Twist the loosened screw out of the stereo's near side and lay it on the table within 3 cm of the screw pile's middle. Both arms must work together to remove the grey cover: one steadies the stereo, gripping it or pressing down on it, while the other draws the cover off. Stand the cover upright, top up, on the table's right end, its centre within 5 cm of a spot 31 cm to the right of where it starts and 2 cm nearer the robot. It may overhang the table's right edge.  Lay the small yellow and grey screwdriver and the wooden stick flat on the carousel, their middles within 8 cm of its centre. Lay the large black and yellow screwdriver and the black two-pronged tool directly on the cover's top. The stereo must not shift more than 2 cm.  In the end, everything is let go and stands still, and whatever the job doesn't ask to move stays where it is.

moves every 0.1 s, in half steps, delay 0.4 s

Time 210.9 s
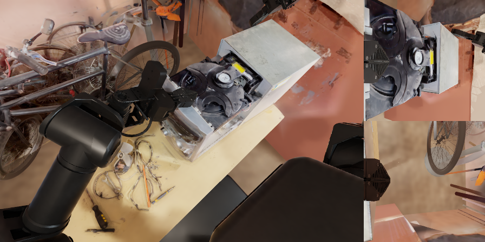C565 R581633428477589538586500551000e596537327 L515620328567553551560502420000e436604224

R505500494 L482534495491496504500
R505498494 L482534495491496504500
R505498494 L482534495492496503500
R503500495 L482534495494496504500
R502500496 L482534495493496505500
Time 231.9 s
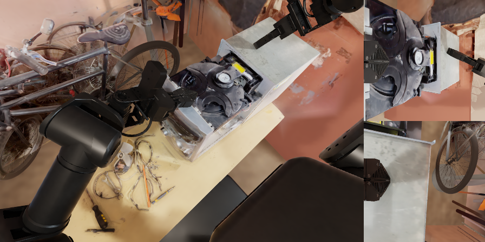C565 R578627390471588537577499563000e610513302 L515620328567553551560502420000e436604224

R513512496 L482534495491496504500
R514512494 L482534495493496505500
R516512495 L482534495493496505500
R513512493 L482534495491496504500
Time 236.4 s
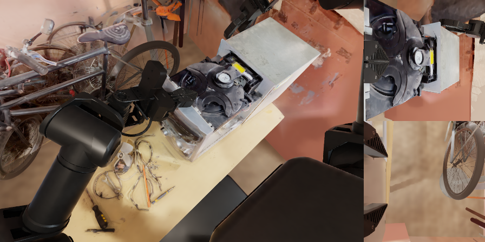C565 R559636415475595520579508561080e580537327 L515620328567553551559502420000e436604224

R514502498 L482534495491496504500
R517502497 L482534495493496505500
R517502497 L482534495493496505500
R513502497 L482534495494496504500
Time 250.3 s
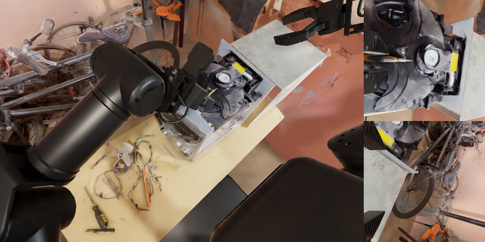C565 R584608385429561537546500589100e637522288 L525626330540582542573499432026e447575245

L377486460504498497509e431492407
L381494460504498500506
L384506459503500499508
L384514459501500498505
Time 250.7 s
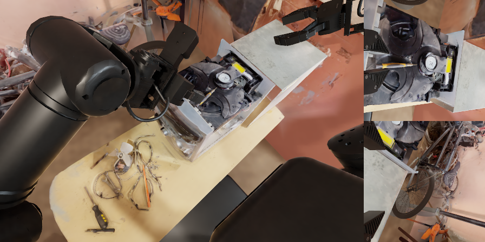C565 R584608385429561537546500589100e637522288 L512610323540581542573499432028e440567236

L387530458501498498506
L390540460
L396554458502500496500
L399562460e485548423
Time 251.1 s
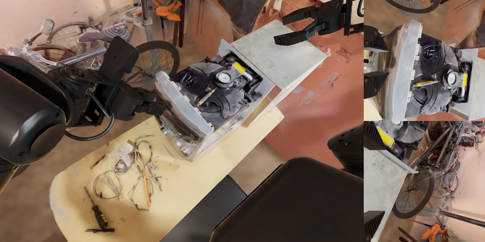C565 R584608385429561537546500589100e637522288 L485611315540580544574500432037e428568217

L402572459e492552431
L409572463502498496500
L406576464
L405582463
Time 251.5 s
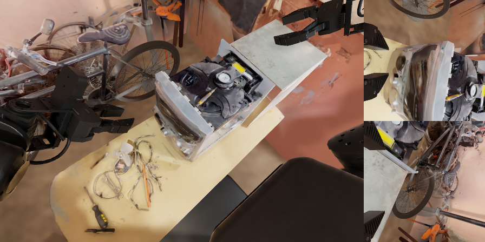C565 R584608385429561537546500589100e637522288 L462620307541580545574500433041e422573199

L406584464501498498500
L408586465
L410590465502498496500
L410592465e508548502
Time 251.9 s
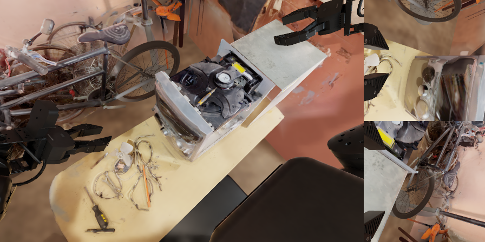C565 R584608385429561537546500589100e637522288 L441636298541579546574500433041e421581187

L408596465e509552513
L416592471
L429600477503496499500
L440608481
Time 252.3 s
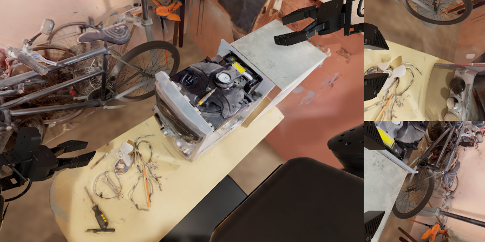C565 R584608385429561537546500589100e637522288 L423654291542578547574500433041e422588184

L471598487
L490580497
L499540502
L499510502
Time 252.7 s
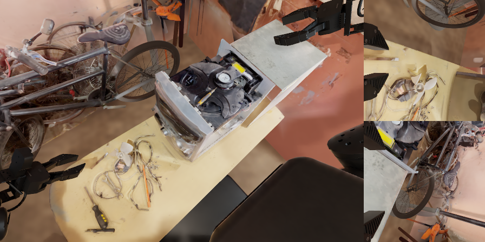C565 R584608385429561537546500589100e637522288 L407674285542577548575501434041e425598190

L498494504
L501494507
L501494507
L499494506
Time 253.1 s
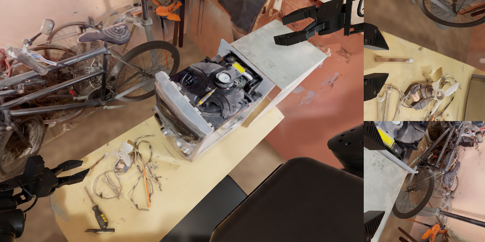C565 R584608385429561537546500589100e637522288 L404688283541578548575500434041e428606198

L502494505
L501496503
hold
hold
hold
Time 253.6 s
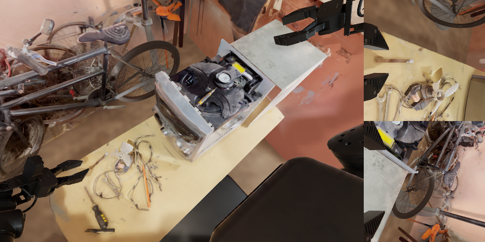C565 R584608385429561537546500589100e637522288 L404688284541577548575500434041e428606198

L506512510
L514526521500502500500
L527542531498504499500
L528550532498504499500
L524544523500502500493
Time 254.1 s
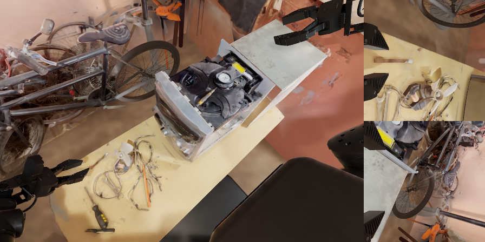C565 R584608385429561537546500589100e637522288 L404688284541577548575501434041e429606199

L517536515498500499493
L511530510498500499486e536520557
L515530514500500500489
L503522499497500501467
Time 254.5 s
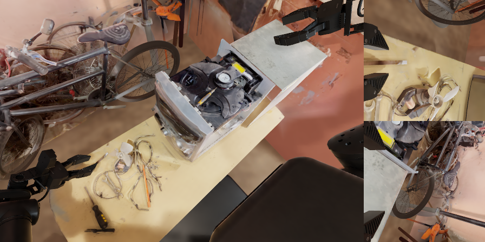C565 R584608385429561537546500589100e637522288 L409695291543577547573501432041e433611209

L501508498498500499471
L502508496498502499482
L502508496498502499493
L502508496498502499493
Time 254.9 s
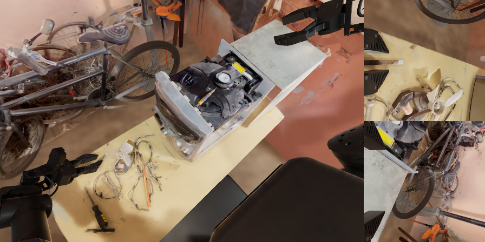C565 R584608385429561537546500589100e637522288 L412700294543577548574501432024e439615219

L502508496498502499493
L502508496
L502508496
L502508496
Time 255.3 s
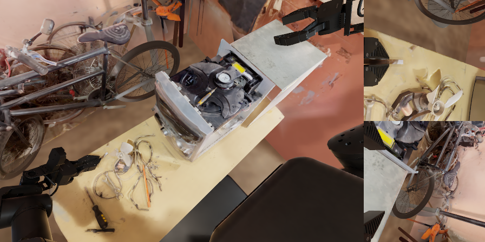C565 R584608385429561537546500589100e637522288 L412700294542577548574501433008e439614218

L502508496
L502508496
L502508496
L502508496
L502508496
L502508496
L502508496
L501488498
L502478496498500499493
L500452500e431454393
L504408497e425432379
L514368503e442426399
L519356512504506502493
L520362513
L543370522
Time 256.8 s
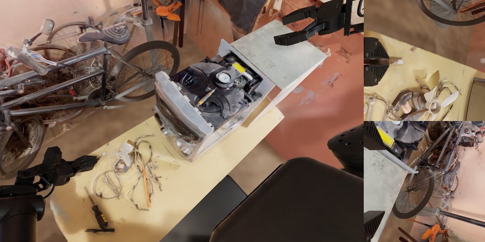C565 R584608385429561537546500589100e637522288 L411694293542578547575499434008e432609208

L562380529
L582392537
L590402539501502503493
L595406539e498484513
